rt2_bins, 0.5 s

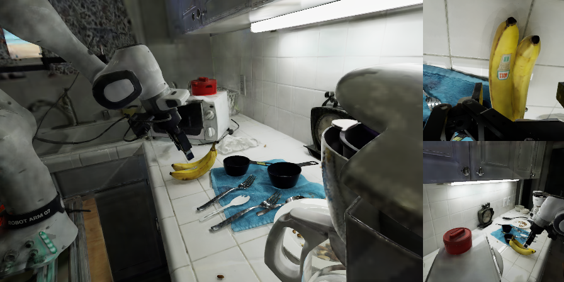R 420 -72 87, 32 -3 -95, 9 100 -1, 83. Camera 161 -690 388, 46 81 -37, 85 -52 -8

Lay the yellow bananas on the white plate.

0 137 127 99 129 128 127 2
